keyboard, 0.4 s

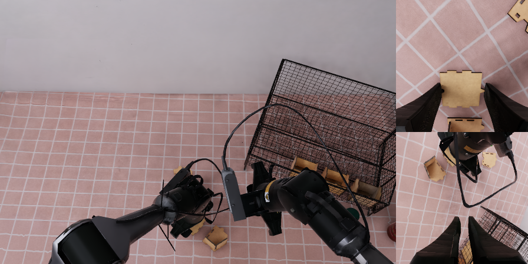R 123 738 229, -18 95 26, -24 -30 92, 12. L -10 927 232, 0 100 0, 64 0 76, 57. Camera 939, 0 88 47, 100 -1 0

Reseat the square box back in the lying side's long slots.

R> x1 L> a3 r19 w1 x10
